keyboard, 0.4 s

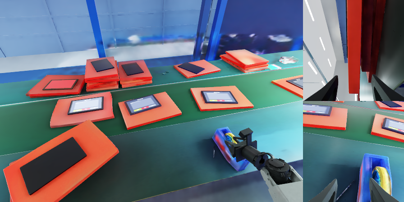R 369 584 439, -26 37 89, 94 -12 32, 44. L -398 684 161, -57 0 82, -1 100 -1, 45. Base. Camera 750, -1 62 79, 100 1 0

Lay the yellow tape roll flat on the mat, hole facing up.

R> d64 f11 w1 k6 e5 j6 z2
